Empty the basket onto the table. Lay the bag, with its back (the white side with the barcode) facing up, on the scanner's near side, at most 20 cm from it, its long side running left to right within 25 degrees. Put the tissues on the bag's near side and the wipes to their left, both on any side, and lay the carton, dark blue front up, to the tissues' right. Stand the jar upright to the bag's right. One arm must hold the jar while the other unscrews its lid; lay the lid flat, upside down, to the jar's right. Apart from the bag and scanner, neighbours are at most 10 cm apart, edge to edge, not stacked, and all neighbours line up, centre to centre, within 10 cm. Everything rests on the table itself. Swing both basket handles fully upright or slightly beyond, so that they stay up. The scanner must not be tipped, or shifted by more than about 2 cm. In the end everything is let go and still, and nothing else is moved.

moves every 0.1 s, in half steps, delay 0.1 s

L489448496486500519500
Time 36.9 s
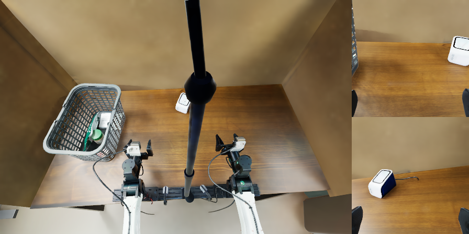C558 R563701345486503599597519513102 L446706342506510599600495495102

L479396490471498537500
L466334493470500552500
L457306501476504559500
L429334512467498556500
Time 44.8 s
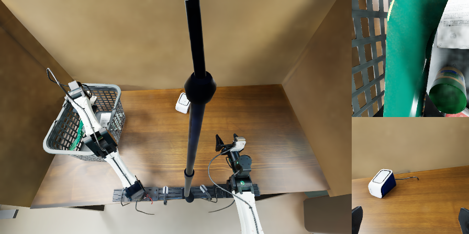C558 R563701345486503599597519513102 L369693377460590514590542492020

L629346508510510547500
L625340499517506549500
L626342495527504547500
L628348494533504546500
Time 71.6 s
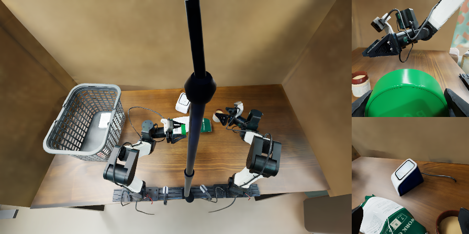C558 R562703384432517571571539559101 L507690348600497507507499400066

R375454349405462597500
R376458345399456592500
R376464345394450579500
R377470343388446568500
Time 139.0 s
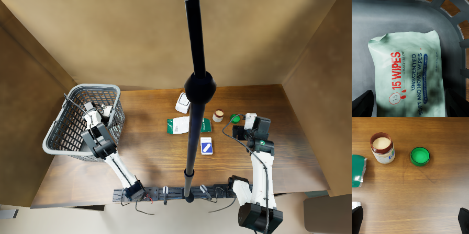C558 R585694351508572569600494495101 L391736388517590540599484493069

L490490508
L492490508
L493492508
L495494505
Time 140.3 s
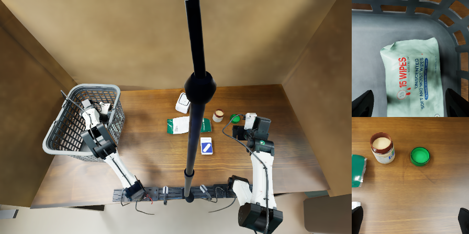C558 R585694351508572569600494495102 L389729389516590540599486492069

L498456500
L502470498
L502474498
L496482491493500516495
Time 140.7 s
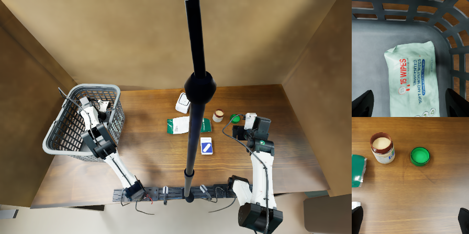C558 R585694351508572569600494495102 L389726389516590540599486492069

L491486486484502530495
L491484488486502528490
L499478494492502520490
L506474501499504513490
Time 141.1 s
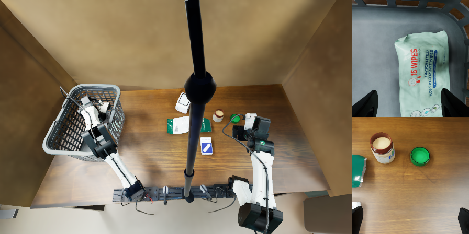C558 R585694351508572569600494495102 L386727387507594534600494494058

L509474502502504508490
L511474504503504505490
L513474503503504503490
L513474503505504503490
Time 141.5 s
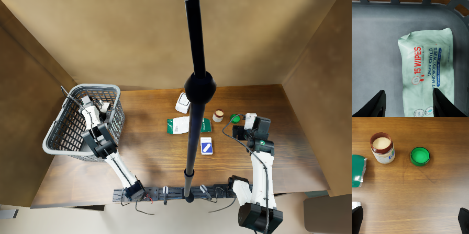C558 R585694351508572569600494495102 L386727387505595532600497494043

L509476502505502503490
L504484501502500502490
L502498498500500500490
L502508498498500498490
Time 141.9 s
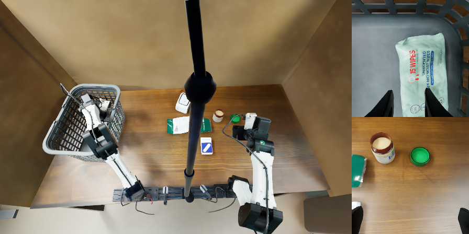C558 R585694351508572569600494495102 L387723388503594535600499493027

L502510498498500498490
L502510498498500498490
L502510498498500498492
L502508498498500498493
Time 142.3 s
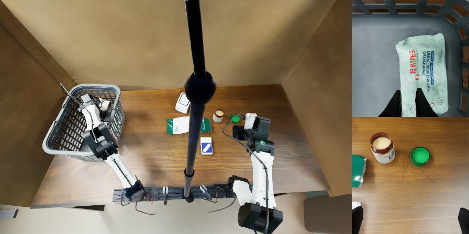C558 R585694351508572569600494495102 L387723388503594535600499493012

L502508498498500498495
L502508498498500498495
L502508498
L502508498
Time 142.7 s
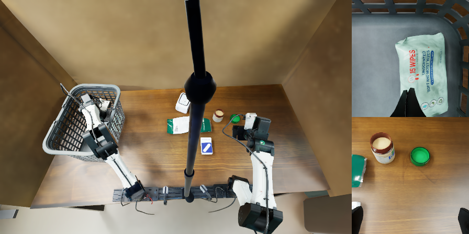C558 R585694351508572569600494495102 L387723387503594535600499493000

L502508498
L506528499500500498505
L510550498
L509554496
L507542496
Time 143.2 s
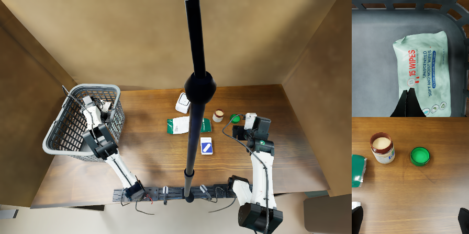C558 R585694351508572569600494495102 L387727387503594535600499492000

L502534502
L500536502
L502530500
L503526497
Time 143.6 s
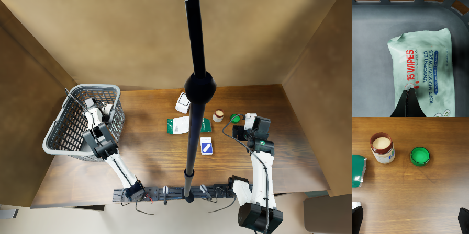C558 R585694351508572569600494495102 L387731387503593535600500492000

L499526496
L495528497
L491530498
L487532497
L483534498
L482536500
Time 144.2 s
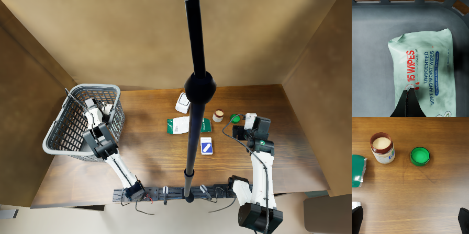C558 R585694351508572569600494495102 L387731387503593536600500492000

L480536500
L475540499
L472542496495498497500
L472542494495496497500
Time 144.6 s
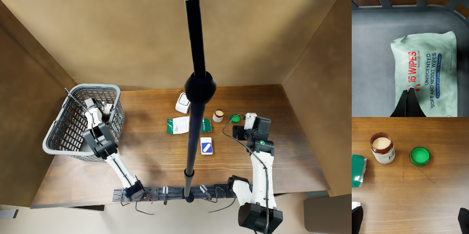C558 R585694351508572569600494495102 L386732389503593537600500491000

L474542491493496497500
L477542491493496497500
L479540488493496497500
L481540488493496497500
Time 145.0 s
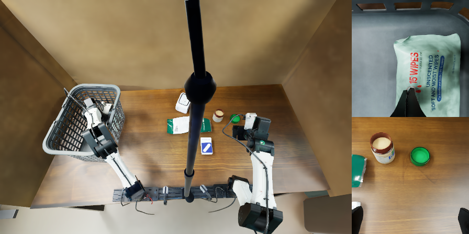C558 R585694351508572569600494495102 L386732389503593537600500490000

L473540488493496497500
L467538489493496497500
L466536487493496497500
L468534486491498498500
